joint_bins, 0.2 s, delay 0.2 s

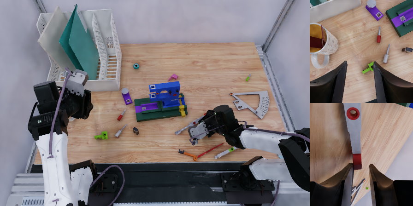R joints 28 71 16 12 1 -93, 283 -193 37, 64 34 -69, 58 37 72, 23. L joints 16 44 56 -51 28 24, 229 302 238, 78 -26 -57, -34 -94 -4, 37. Camera -200 51 920, 53 0 -85, -1 -100 -1

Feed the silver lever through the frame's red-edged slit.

129 114 130 110 128 129 68 128 128 128 128 128 128 109
